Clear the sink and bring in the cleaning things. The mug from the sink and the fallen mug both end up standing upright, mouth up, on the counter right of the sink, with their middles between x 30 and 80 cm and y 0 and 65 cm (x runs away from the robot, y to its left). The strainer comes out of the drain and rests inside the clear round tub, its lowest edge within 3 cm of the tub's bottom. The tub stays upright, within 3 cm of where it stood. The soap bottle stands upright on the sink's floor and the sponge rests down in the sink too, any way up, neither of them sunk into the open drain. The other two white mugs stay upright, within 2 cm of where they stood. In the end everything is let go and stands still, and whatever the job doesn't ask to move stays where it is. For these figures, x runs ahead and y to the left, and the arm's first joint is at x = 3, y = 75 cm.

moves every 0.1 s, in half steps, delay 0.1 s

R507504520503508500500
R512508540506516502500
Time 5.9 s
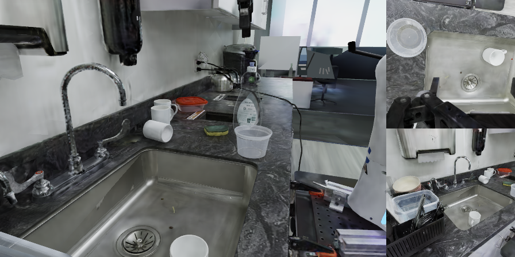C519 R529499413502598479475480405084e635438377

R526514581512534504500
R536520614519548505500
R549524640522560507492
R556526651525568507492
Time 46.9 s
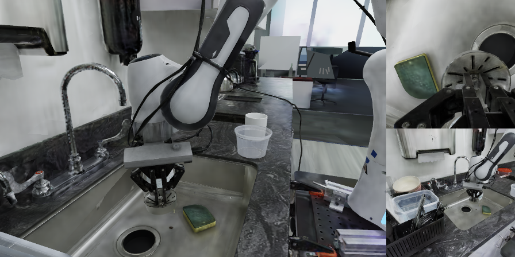C519 R479595386506600503401506490011e564452380

R634366588497566498490
R630370590494566498490
R629378594496566499490
R629382598494566501490
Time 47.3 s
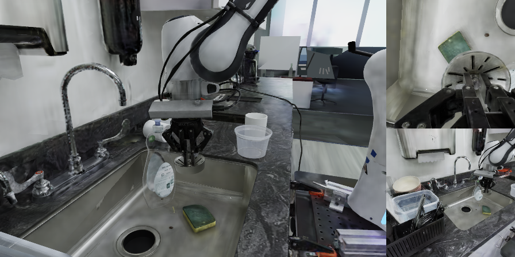C519 R497576400507600499402507521011e587440384

R632394601496568502490
R635402606499568502490
R643422609503570502490
R648438613508572503490
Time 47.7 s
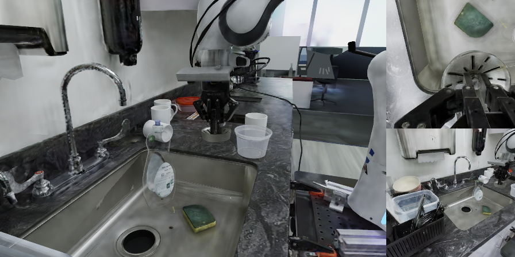C519 R515561416504600493414507551011e610436386

R645466603512570501490
R638488593512566501490
R611510569511552499490
R583524556511542499490
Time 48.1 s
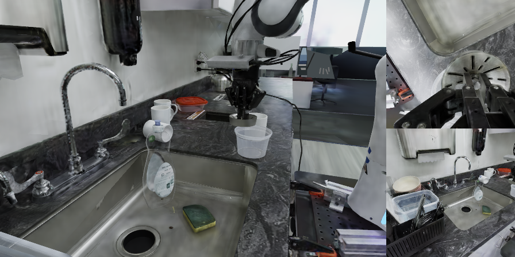C519 R536557431500600495435504576011e628437383

R545542540511528499490
R519556527510518500490
R505570524508512499490
R499582524508508496490
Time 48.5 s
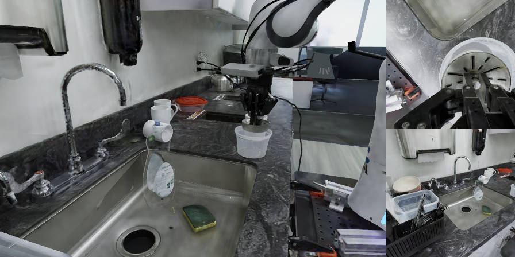C519 R544564434499600496445502583011e631437381

R498584529506508495490
R495582529506506495490
R494570528505506496490
R491558526505506496490
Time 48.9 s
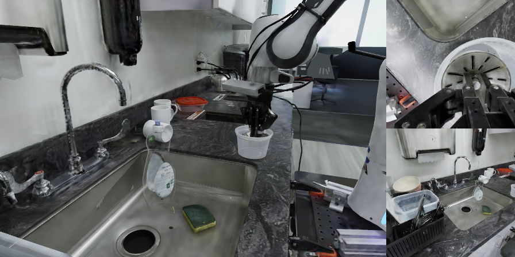C519 R545575434499600498446501584011e623436384

R489538524502504497490
R489520521
R486508522
R485502523
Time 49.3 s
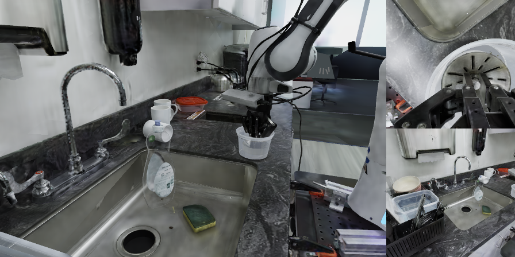C519 R546581434500600498446502584011e616436387

R485500523
R485500523
R487500520
R489502514
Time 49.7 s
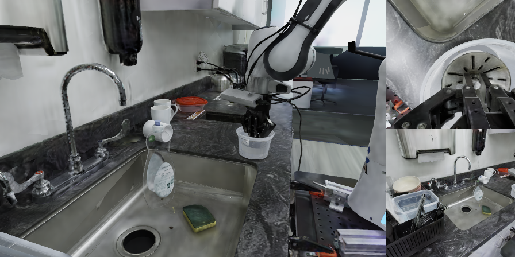C519 R545581435500600499447501585011e615436388

R494502508
R498502503
hold
hold
